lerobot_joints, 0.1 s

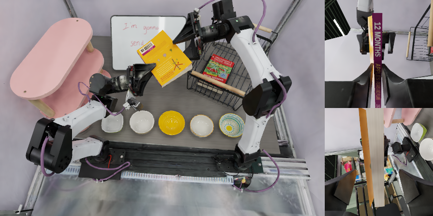R joints 21 113 122 -55 -70 43, 325 -2 378, -13 96 -24, 7 -23 -97, 86. L joints -18 65 28 65 61 70, 253 84 346, 13 -97 22, 9 -21 -97, 13. Camera -187 28 887, 46 2 -89, 6 -100 0
{"right_j1.pos": 20.5, "right_j2.pos": 112.6, "right_j3.pos": 121.7, "right_j4.pos": -55.3, "right_j5.pos": -70.5, "right_j6.pos": 42.7, "right_grip.pos": 100, "left_j1.pos": -18.2, "left_j2.pos": 65.0, "left_j3.pos": 27.8, "left_j4.pos": 64.7, "left_j5.pos": 61.5, "left_j6.pos": 69.7, "left_grip.pos": 15}

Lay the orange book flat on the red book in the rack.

{"right_j1.pos": 23.8, "right_j2.pos": 109.4, "right_j3.pos": 114.0, "right_j4.pos": -42.6, "right_j5.pos": -67.4, "right_j6.pos": 49.5, "right_grip.pos": 95, "left_j1.pos": -18.2, "left_j2.pos": 65.0, "left_j3.pos": 27.8, "left_j4.pos": 64.6, "left_j5.pos": 61.5, "left_j6.pos": 69.7, "left_grip.pos": 0}
